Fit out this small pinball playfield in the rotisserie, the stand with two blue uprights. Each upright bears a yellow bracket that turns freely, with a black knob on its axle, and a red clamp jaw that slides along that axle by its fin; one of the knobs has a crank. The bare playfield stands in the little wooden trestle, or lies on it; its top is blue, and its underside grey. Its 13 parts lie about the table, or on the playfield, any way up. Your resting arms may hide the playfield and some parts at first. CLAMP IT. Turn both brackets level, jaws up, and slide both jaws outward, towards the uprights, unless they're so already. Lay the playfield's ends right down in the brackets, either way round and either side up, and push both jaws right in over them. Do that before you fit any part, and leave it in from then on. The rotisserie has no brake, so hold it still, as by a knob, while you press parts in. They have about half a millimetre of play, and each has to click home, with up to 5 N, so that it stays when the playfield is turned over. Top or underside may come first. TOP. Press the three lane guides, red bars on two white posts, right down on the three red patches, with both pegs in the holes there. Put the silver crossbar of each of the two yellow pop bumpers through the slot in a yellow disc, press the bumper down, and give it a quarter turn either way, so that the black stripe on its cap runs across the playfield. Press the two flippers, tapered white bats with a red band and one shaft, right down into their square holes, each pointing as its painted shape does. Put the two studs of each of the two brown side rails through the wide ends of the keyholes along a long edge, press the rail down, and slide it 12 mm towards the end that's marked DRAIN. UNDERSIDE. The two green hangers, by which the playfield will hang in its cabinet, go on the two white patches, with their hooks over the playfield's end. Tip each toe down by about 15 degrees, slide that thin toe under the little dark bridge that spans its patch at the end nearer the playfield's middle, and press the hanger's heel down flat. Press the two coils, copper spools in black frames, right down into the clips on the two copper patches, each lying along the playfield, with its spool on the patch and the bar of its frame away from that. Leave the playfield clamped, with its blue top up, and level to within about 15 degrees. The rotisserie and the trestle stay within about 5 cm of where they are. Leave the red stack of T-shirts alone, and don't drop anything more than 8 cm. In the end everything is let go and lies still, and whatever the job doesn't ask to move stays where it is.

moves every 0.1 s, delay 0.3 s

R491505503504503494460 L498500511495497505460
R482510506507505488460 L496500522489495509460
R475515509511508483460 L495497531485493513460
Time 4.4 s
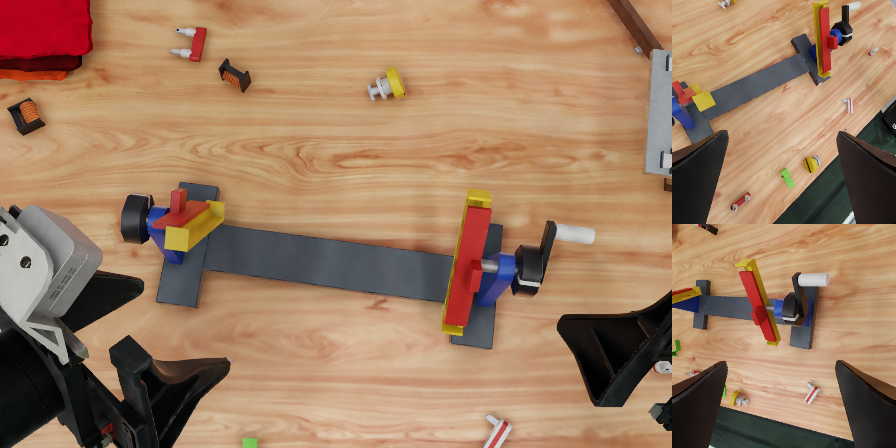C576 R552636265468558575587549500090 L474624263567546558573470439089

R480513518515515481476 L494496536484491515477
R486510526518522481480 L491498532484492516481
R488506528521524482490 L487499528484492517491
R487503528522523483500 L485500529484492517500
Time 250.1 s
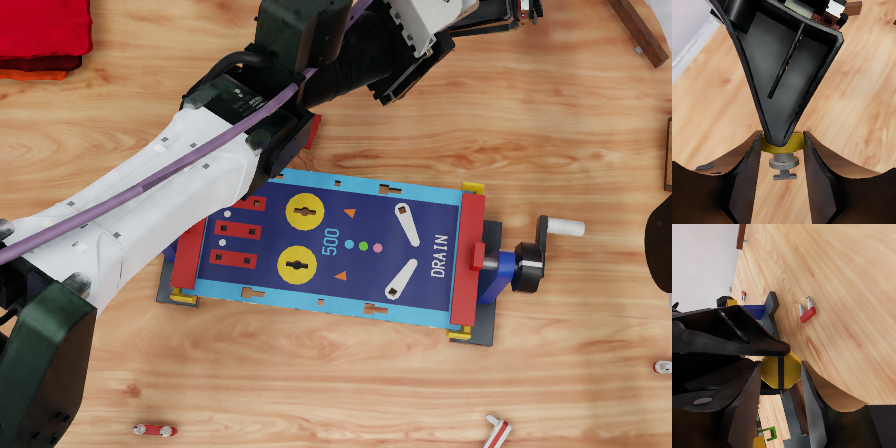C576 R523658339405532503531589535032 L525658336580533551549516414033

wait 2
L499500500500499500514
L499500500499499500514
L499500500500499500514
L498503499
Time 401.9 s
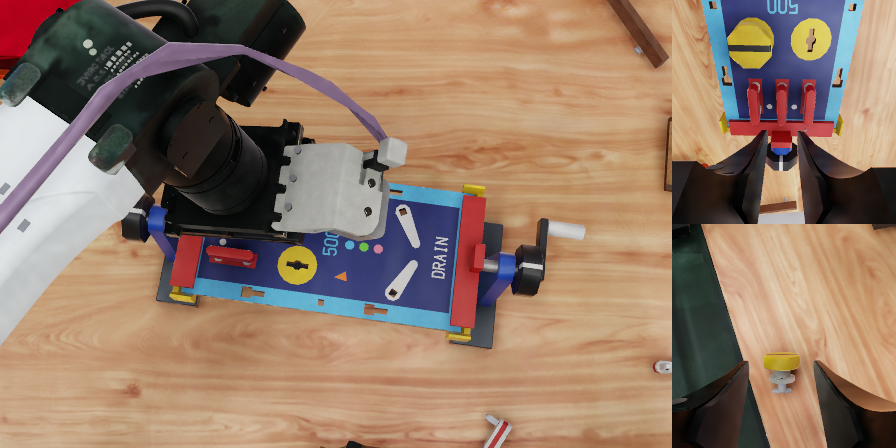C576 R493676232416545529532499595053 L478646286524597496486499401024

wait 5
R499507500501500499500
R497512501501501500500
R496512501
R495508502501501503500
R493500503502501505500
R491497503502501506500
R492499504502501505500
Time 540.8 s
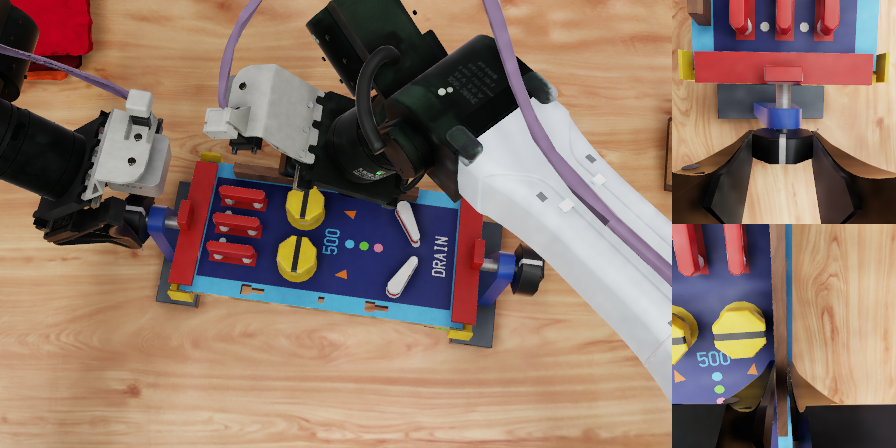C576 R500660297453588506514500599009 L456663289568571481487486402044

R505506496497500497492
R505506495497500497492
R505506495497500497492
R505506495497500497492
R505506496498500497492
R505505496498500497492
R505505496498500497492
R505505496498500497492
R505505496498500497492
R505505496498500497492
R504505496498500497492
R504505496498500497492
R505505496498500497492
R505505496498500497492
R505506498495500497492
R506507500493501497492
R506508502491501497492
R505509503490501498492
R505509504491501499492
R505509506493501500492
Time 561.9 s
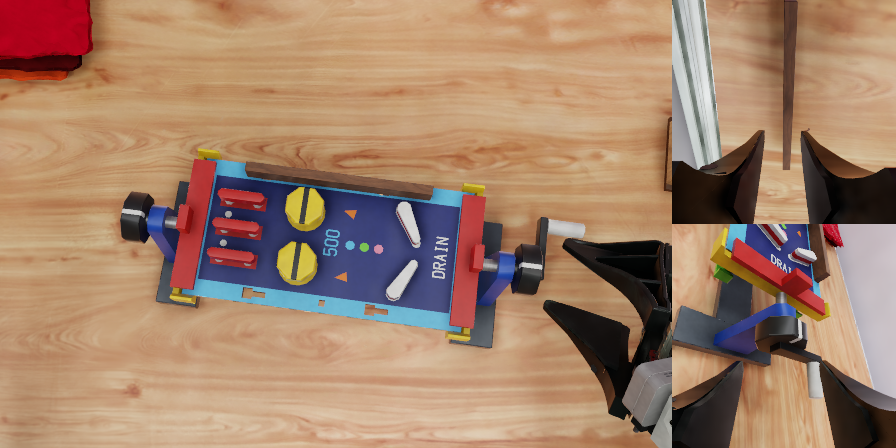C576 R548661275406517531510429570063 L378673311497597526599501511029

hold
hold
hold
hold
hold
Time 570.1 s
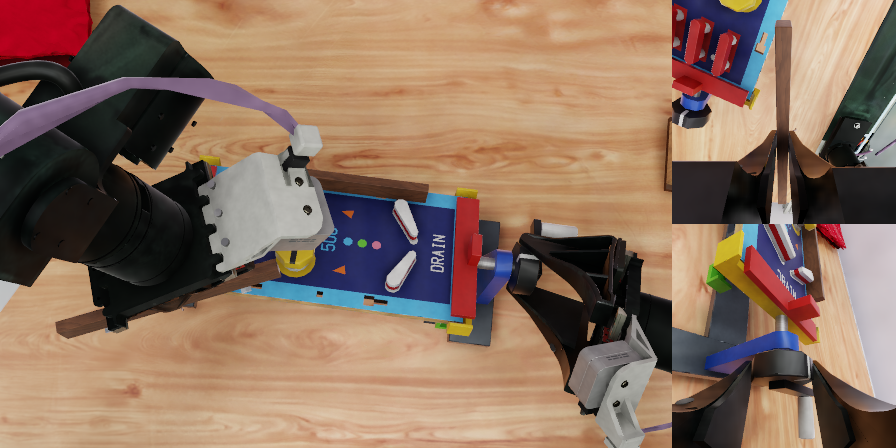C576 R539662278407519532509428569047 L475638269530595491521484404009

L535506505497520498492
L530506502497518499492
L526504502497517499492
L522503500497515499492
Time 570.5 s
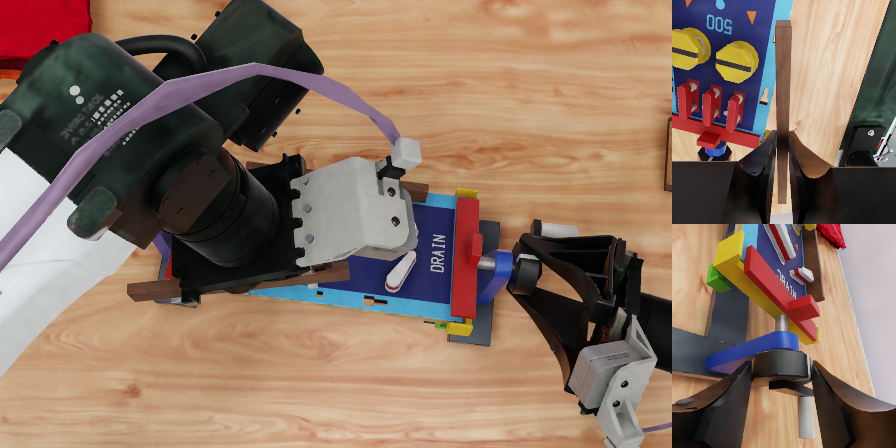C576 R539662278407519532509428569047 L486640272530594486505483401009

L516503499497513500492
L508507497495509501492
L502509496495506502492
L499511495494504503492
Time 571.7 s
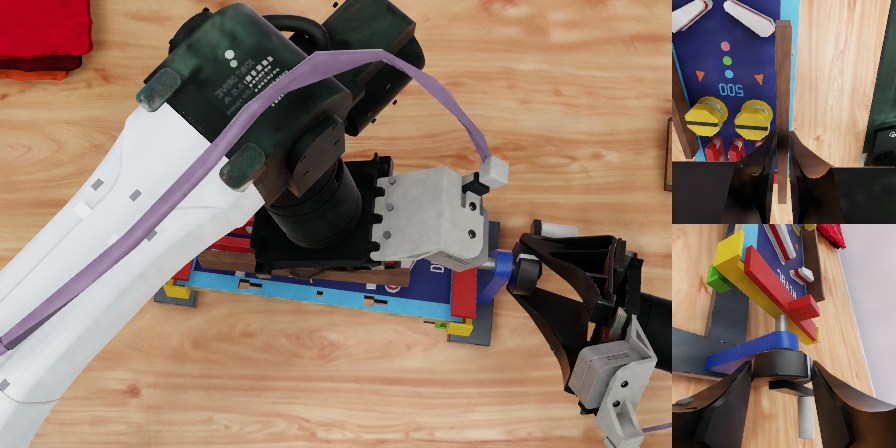C576 R539662278407519532509428569047 L495645274527594478489480403009

L498505495496503502492
L498505495496503502492
L499505496496502502492
L499503497497501501492
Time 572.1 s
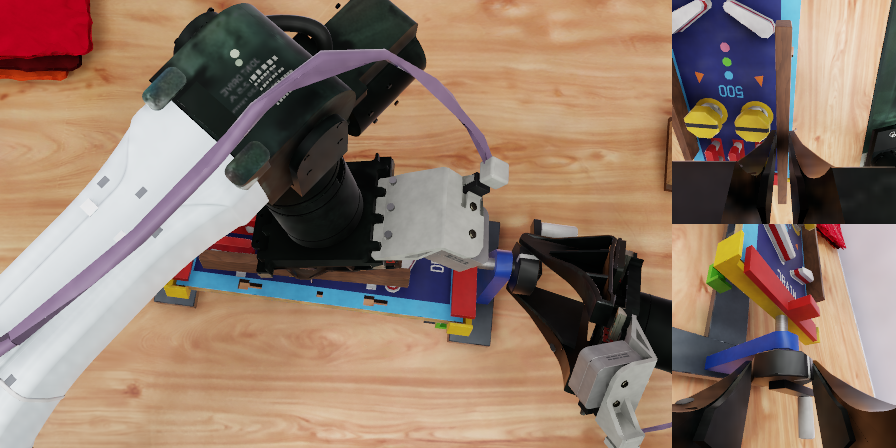C576 R539662278407519532509428569047 L495645274526594477489479403009

hold
L501497500
L501496500
L501496501
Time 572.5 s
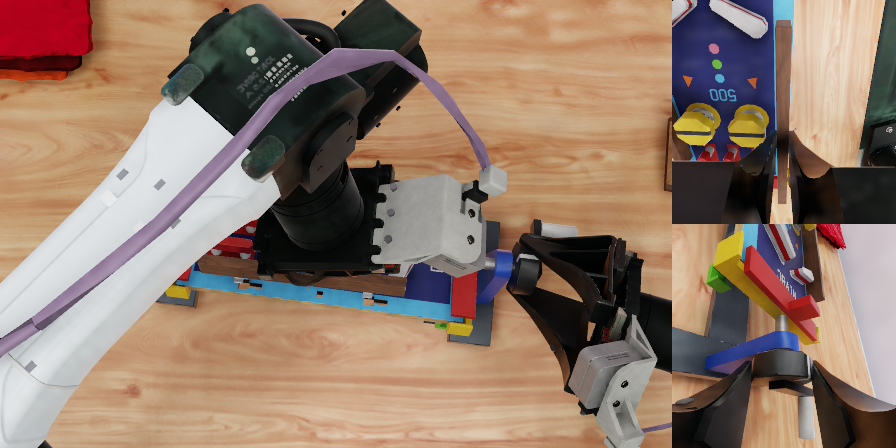C576 R539662278407519532509428569047 L494647273524593473488475404009

L500497501
L500498501
hold
hold
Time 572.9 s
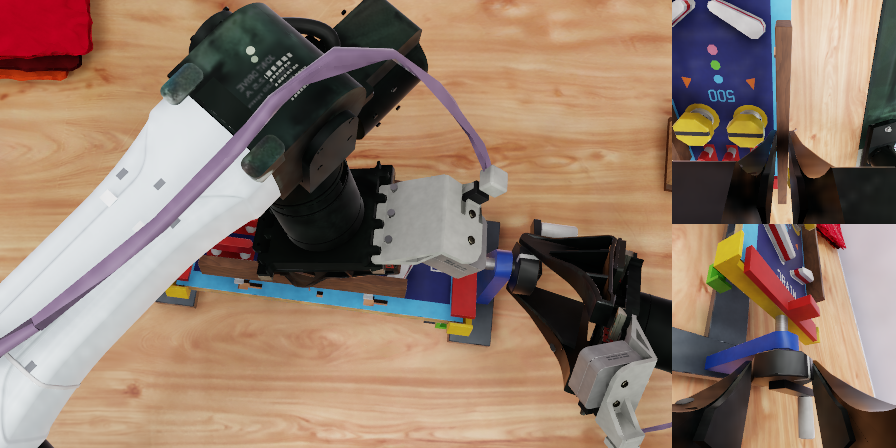C576 R539662278407519532509428569047 L495647273524593473487475404009

L500502500
L500505500499500499492
L501508500498499498492
L500511500497499498492
L501510500
L501506501
L501503503
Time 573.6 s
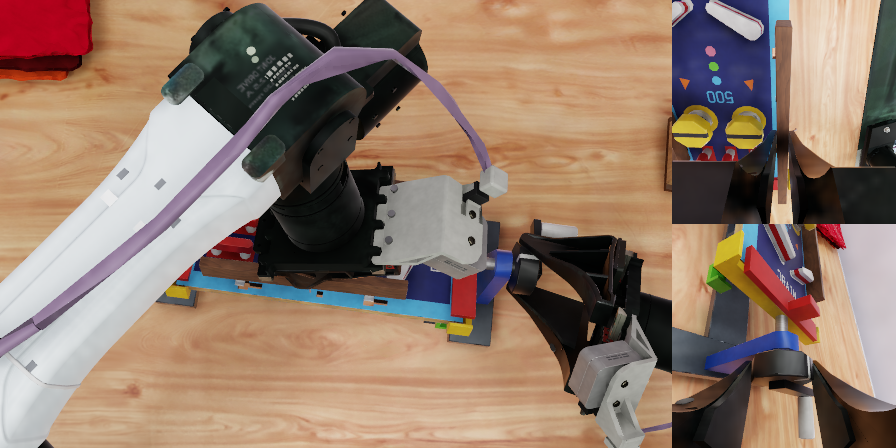C576 R539662278407519532509428569047 L495648272524592470487473405009

L500503503
L500503503
L500503503
L499503502
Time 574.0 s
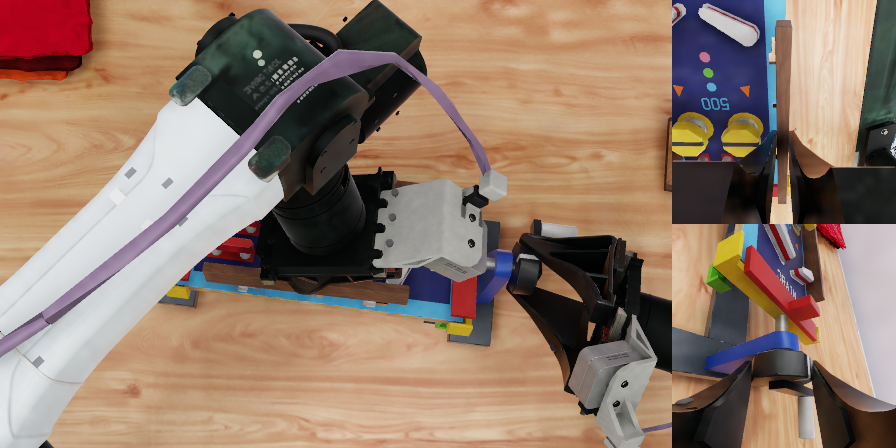C576 R539662278407519532509428569047 L495649272525592470487472405009

L499502502
hold
L500498501
L500498500
L500498500
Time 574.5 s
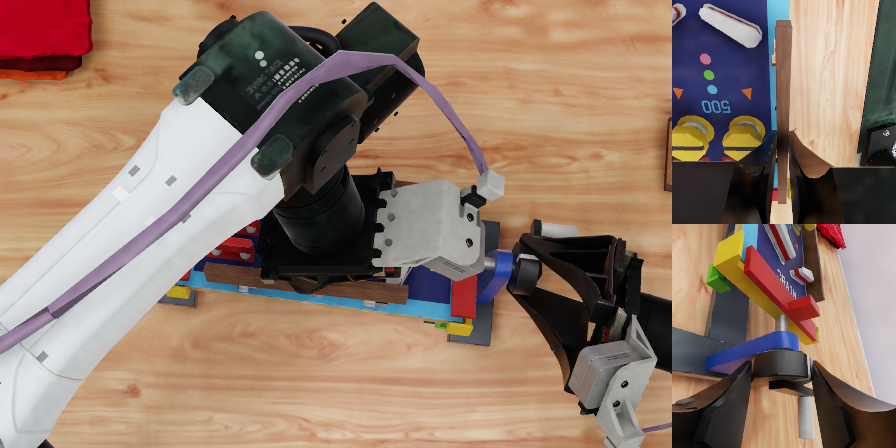C576 R539662278407519532509428569047 L495650272525592470487472405009

L499498499
L499498499
L499498499
L500497499
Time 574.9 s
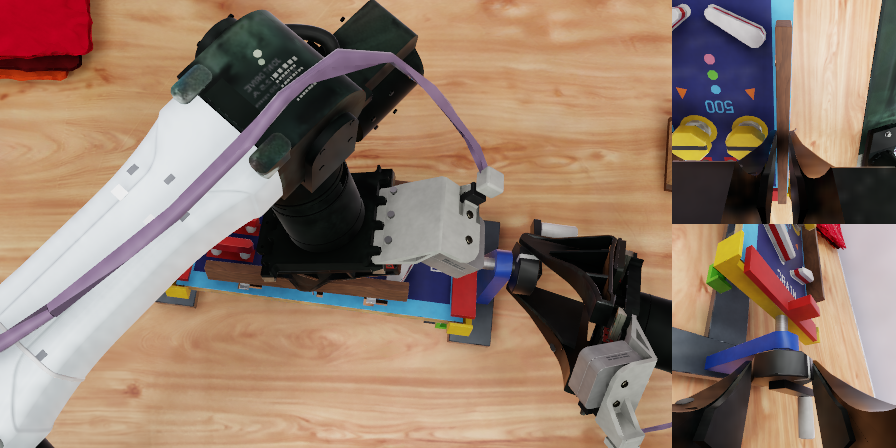C576 R539662278407519532509428569047 L495650273526592470487472405009

L500497499
L500498499
L500498500
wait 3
L501500500500501502492
L501499500501501504492
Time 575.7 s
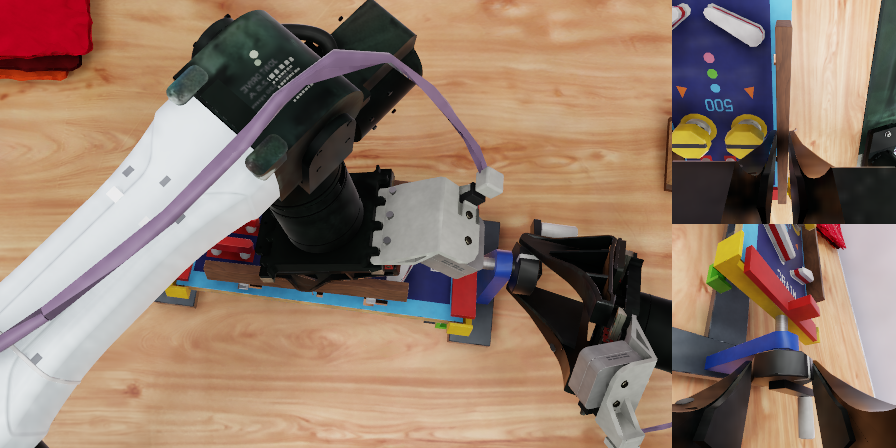C576 R539662278407519532509428569047 L495650273526592470487473405009

L501499500501501504492
L500502500500501504492
L497507499499501505492
L497509499499501506492
L498509500499501505492
L498509500499500505492
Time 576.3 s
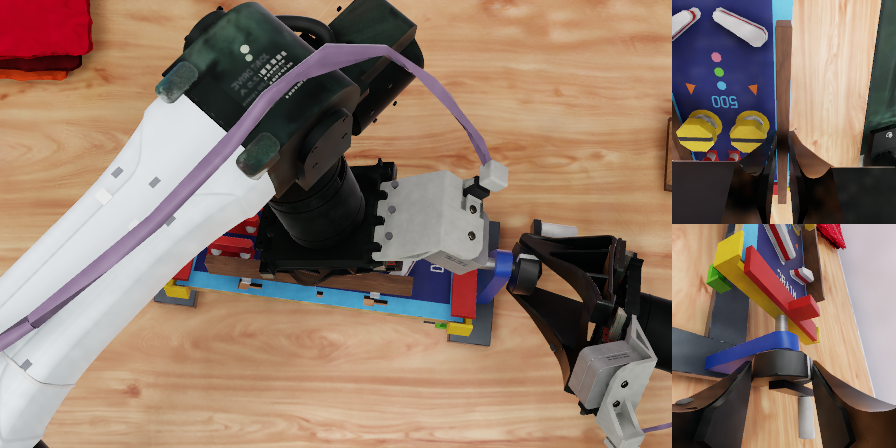C576 R539662278407519532509428569047 L496647273527592472487475404009

L499508501499500504492
L499506501
L499502500
hold
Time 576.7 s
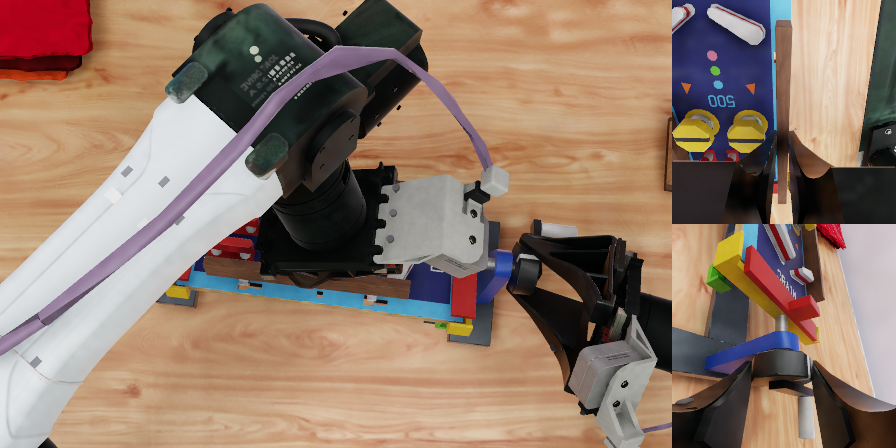C576 R539662278407519531509428569047 L495649273523593471487473405009

hold
hold
hold
hold
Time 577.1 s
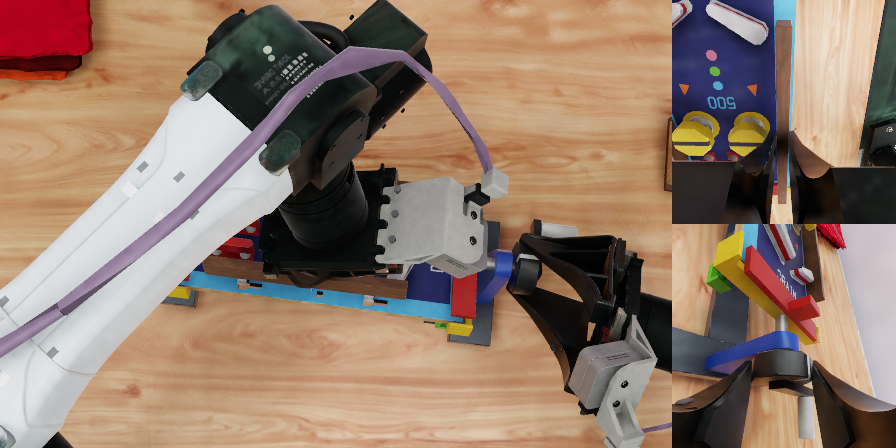C576 R539662278407519531509428569047 L495650273522593470488473405009

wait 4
L500499498
L500499497
L500499497
L500498498
L501497499
L501497500
L501497500
L501497500
L501498500
hold
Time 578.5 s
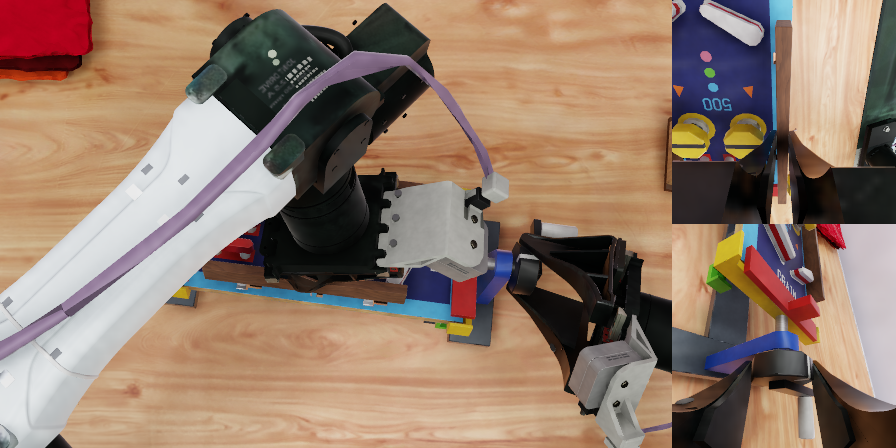C576 R539662278407519531509428569047 L495650272522593470488472405009

hold
hold
hold
L501501501
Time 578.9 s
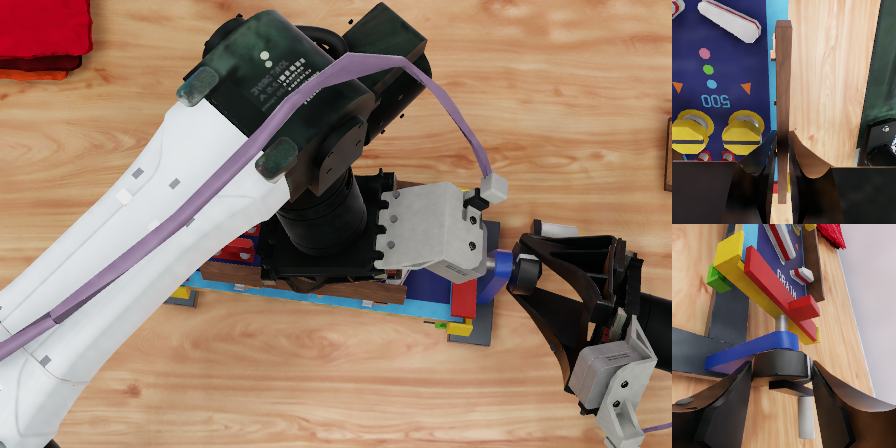C576 R539662278407519531509428569047 L495649272522593471488473405009

L502501502
L502501502
L502501502
L502501501
L502501502
L502501502
L502501502
L501502501
L500504500
L500505500
L500504500
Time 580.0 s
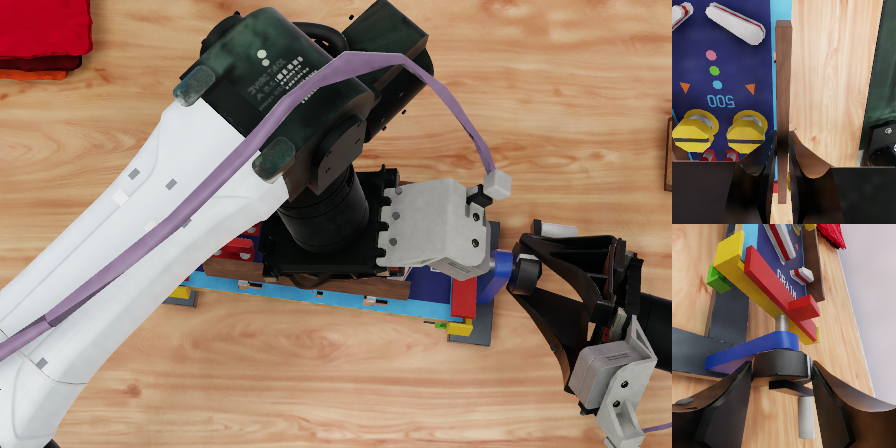C576 R539662278407519531509428569047 L495648273524593472487475404009

L500503499
hold
hold
hold
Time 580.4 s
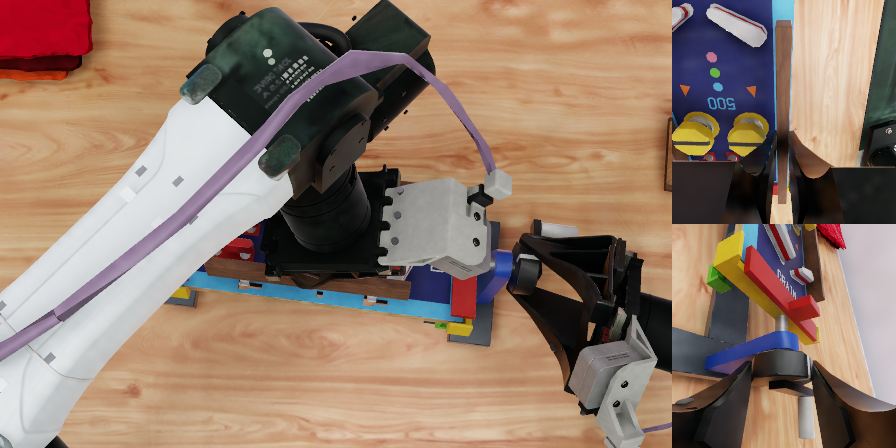C576 R539662278407519531509428569047 L495650273523593471487473404009

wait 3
L500500499
L500502499499501500493
L500504500
L500505500498501501492
L500507500
L500509500498501502492
L499511500497501503492
L499512500497501503493
L499511500497501503493
L499508500
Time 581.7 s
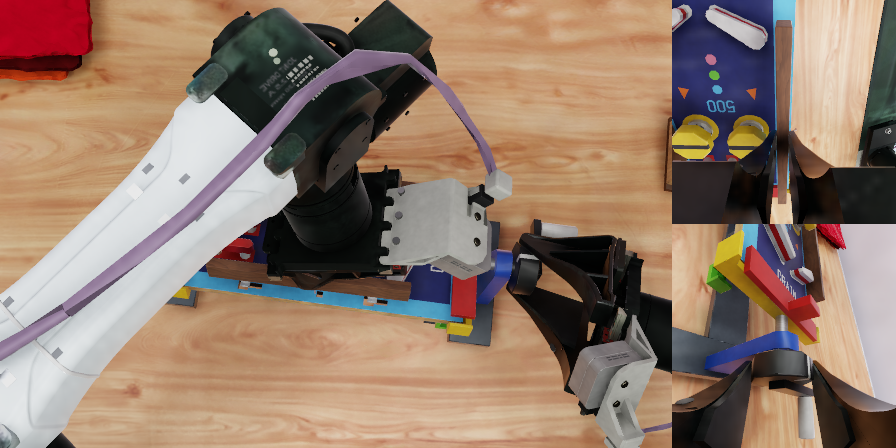C576 R539662278407519531509428569047 L496650273522593470487473405009

L499507500
L499507500
L499507500
L499507500
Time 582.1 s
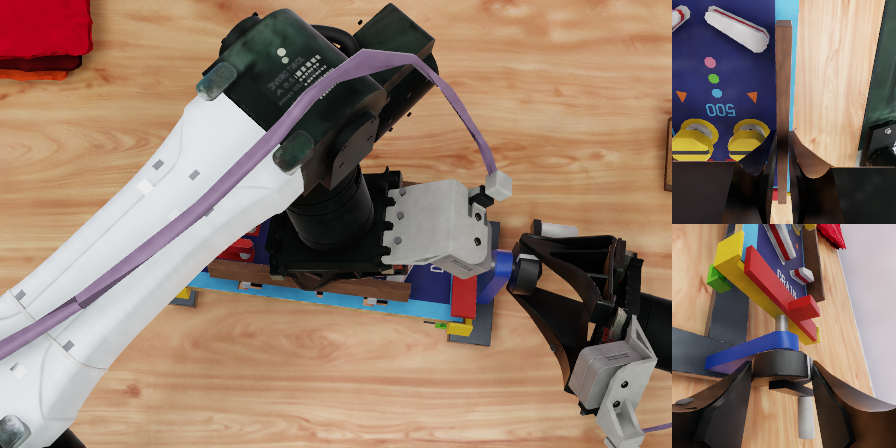C576 R539662278407519531509428569047 L496651273521593469488471405009

L499506500
L499506500
L499506500
L499506500
L499506500
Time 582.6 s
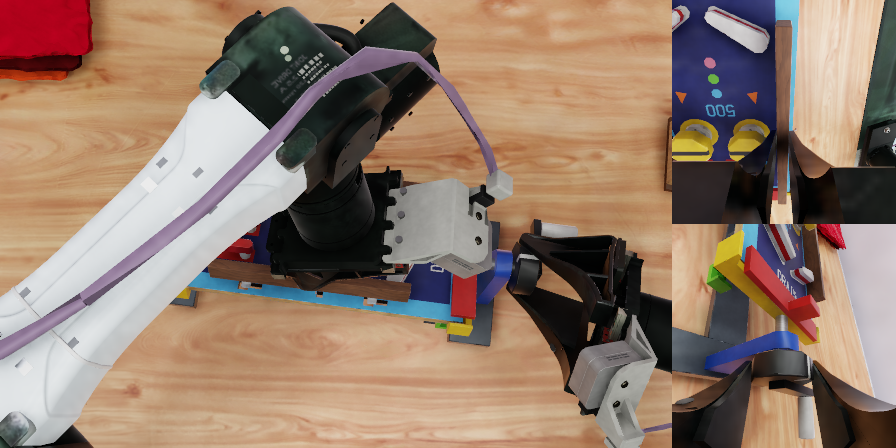C576 R539662278407519531509428569047 L496651273521593469488471405009

L499506500
L499506500
L499506500
L499506500
L499502500
L499497501
L498493502500500500492
L498490502501500499492
L497486503502499498492
L498482503503499497492
L498482502503499497492
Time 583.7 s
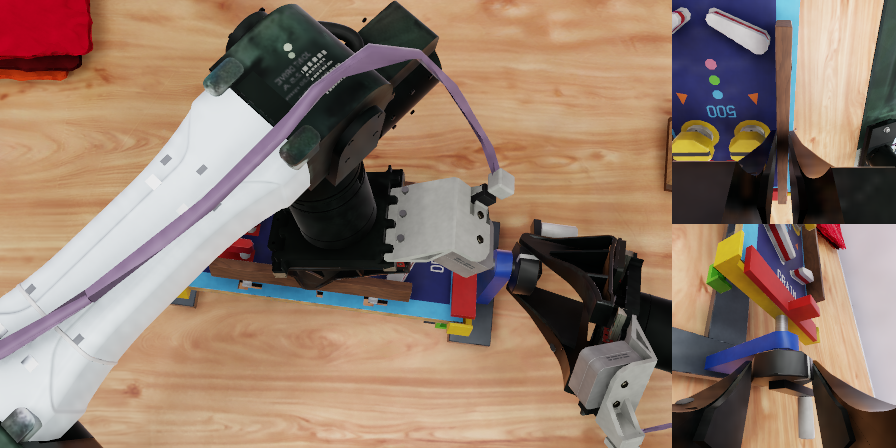C576 R539662278407519531509428569047 L496651273521593468488470405009

L498482501503499498492
L498483501503499498492
L498483501503499498492
L498483501503499498492
L498483501503499498492
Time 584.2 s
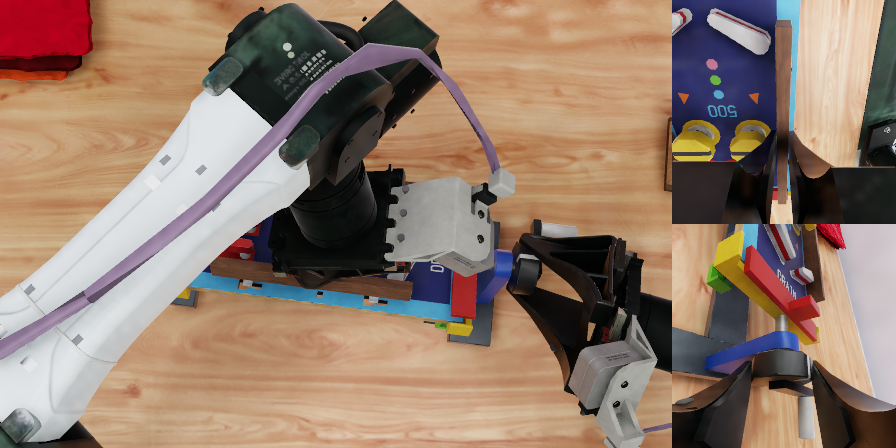C576 R539662278407519531509428569047 L496651274521593469487471405009

L498485500
L497488498501500499492
L496491497
L496494496500501501492
L496499496
L496502495
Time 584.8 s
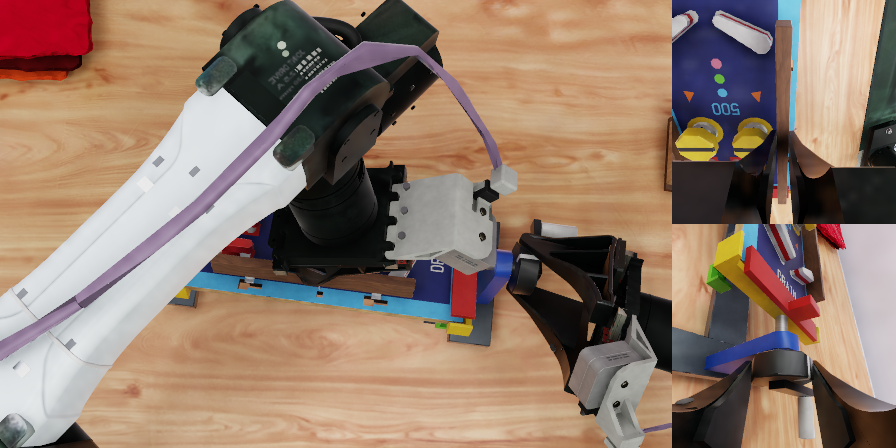C576 R539662278407519531509428569047 L496649274523593471487473405009

L495503495
L495504494
L495504495
L497503496
L498502498
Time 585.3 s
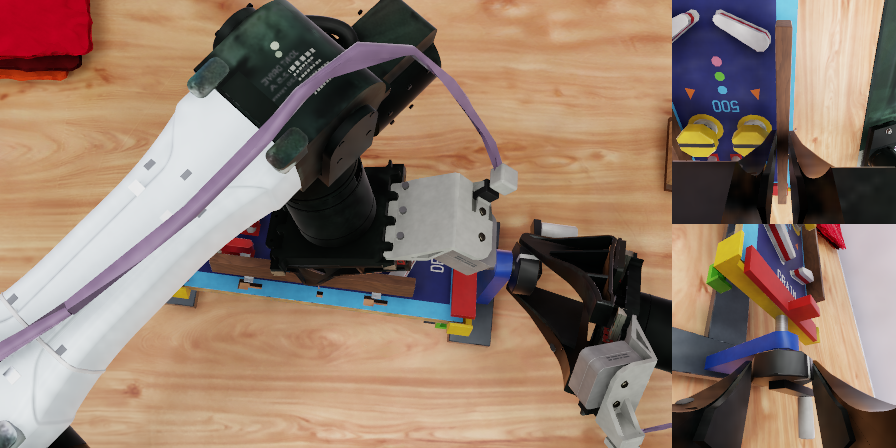C576 R539662278407519531509428569047 L496649273523593470487473405009

L498502498
L498502498
L498502499
L499501500
hold
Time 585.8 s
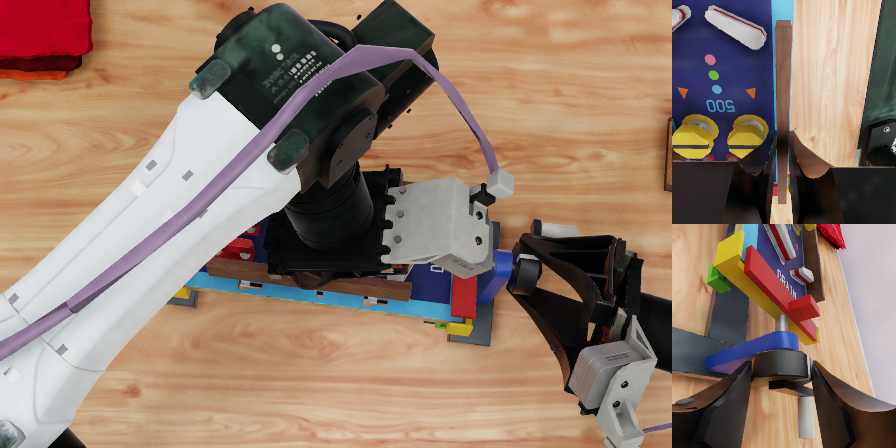C576 R539662278407519531509428569047 L495650272522593469487471405009

L500501502
L501501502
L501501502
L501501502
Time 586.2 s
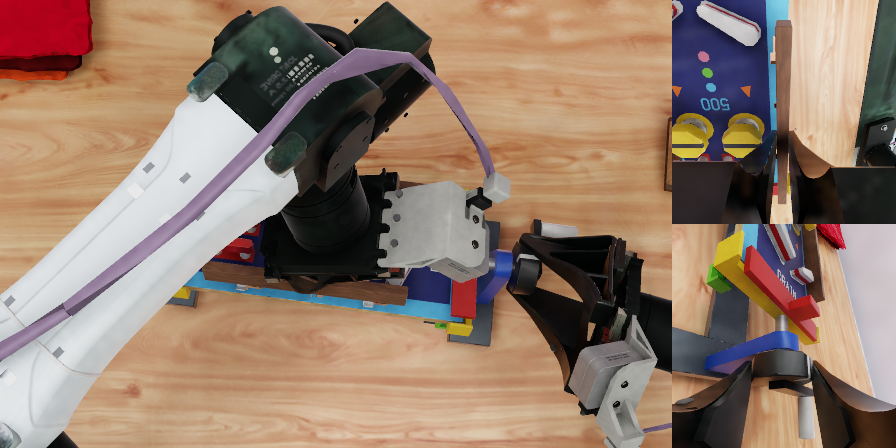C576 R539662278407519531509428569047 L495650272521593469487471405009

L500501502
hold
hold
hold
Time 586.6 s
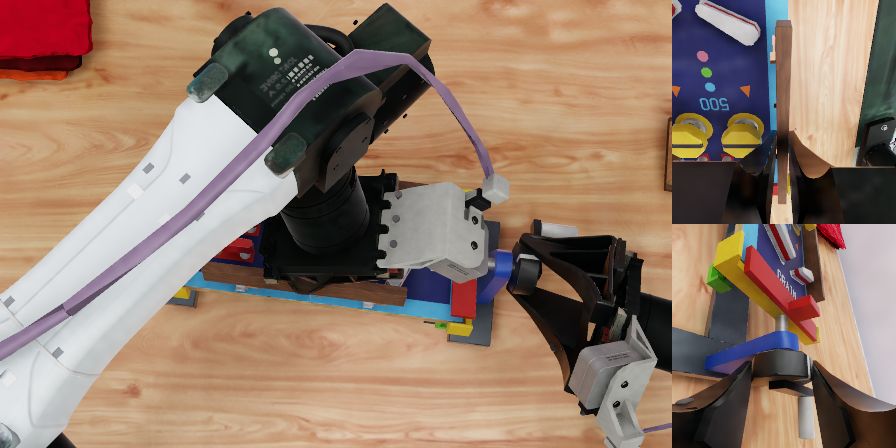C576 R539662278407519531509428569047 L495650272521593469487471405009

hold
hold
L500500500
L501500501
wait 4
L502500501
L502500502
L502500502
hold
hold
L500503499
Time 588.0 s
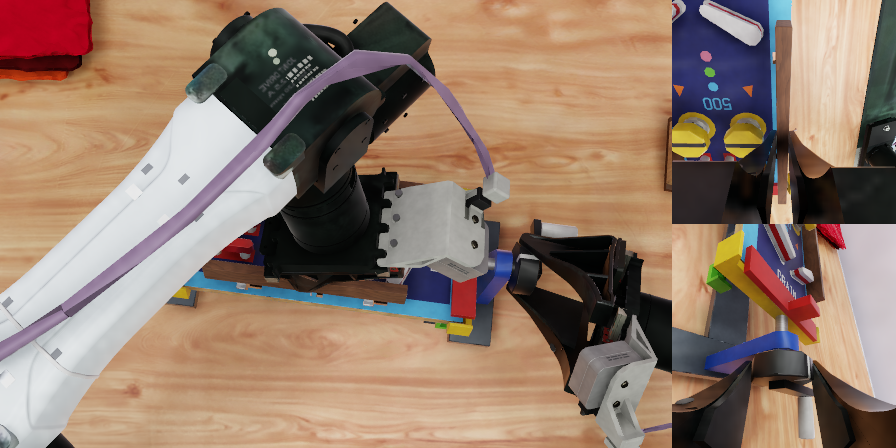C576 R539662278407519531509428569047 L495649273522593471487473405009

L500503499
L499503499
L499503500
L499503499
L499503498
L499503498
L498502499
L498503499
L499503499
L499503498
L499502498
L499502499
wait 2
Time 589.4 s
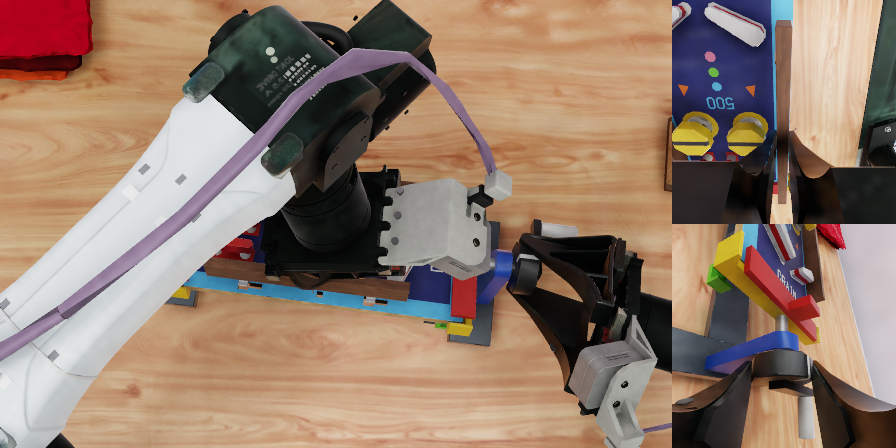C576 R539662278407519531509428569047 L495649273522593470487473405009

L500503500
L500505500499500501492
L500507500
L501507501498500501492
L501509502
L502510502498500502492
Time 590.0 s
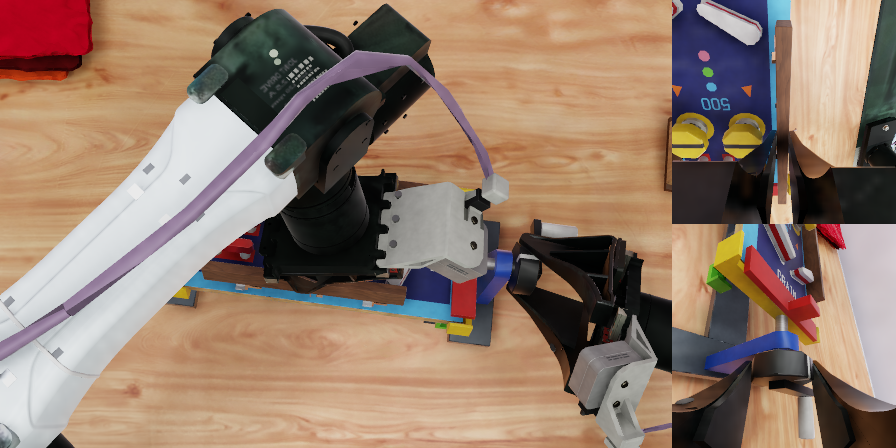C576 R539662278407519531509428569047 L495650272521593469487471405009

L503509502
L503509501
L503508503
L503508503
